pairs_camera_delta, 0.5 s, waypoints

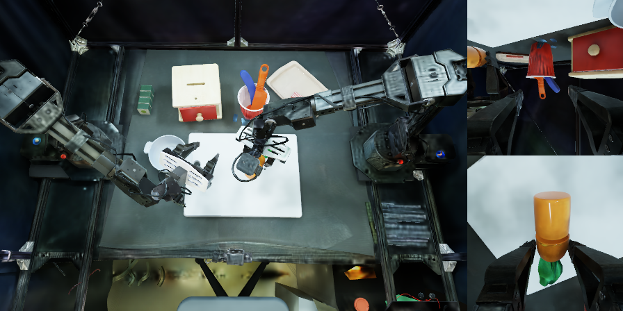R 76 14 851, -5 51 86, -87 -45 22, 37. L -74 -13 794, 48 -45 75, -84 -48 24, 57. Camera 894, 1 -33 -94

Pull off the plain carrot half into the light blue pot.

R: position x=-36 y=-41 z=+2 rotation rx=-5.9 ry=+1.9 rz=+14.2 grip=-37 | L: position x=+34 y=+36 z=-13 rotation rx=+3.7 ry=+8.0 rz=+7.5 grip=+1
